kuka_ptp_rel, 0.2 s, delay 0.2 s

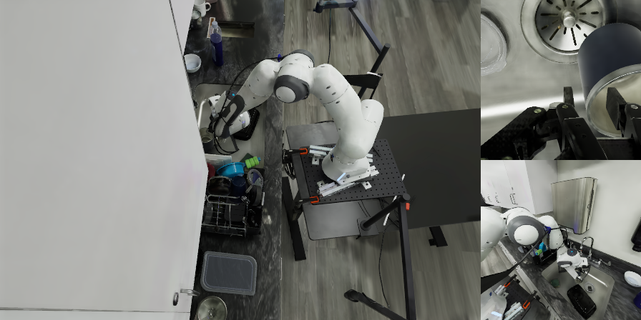R joints -35 50 8 -112 28 185 -37, 581 -334 101, 37 -13 -92, 39 92 2, 35. Camera 524 559 1489, -5 -44 -89, -99 12 0

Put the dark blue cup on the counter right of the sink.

PTP_REL {A1 0.02, A2 0.18, A3 0.01, A4 0.03, A5 0.03, A6 0.17, A7 0.00}
GRIP(34.9)
